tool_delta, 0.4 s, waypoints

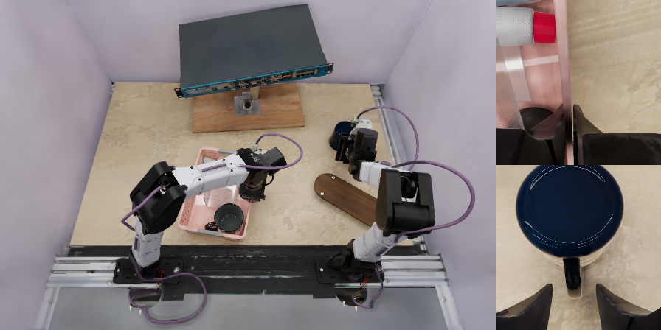R 363 922 566, 9 61 79, 99 0 -11, 42. L 23 904 376, 4 97 25, 98 1 -19, 6. Camera 970, 1 88 48, 100 -1 0

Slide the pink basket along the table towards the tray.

R510501454500502500499 L500498500492500530494
